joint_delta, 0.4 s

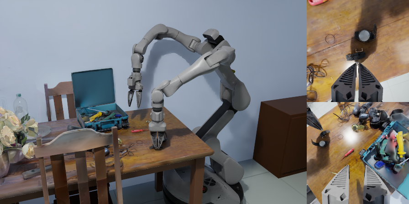R joints 70 -17 -137 -80 119 -50 9, 573 -69 162, 15 17 -98, 73 -68 -1, 60. L joints -53 45 138 -76 -21 -2 -56, 545 325 32, -1 -1 -100, -93 37 0, 8. Camera 1073 1679 850, -33 -88 -34, -94 35 0

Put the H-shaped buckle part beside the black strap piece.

R500500500500500500500501 L504499496504497498500499
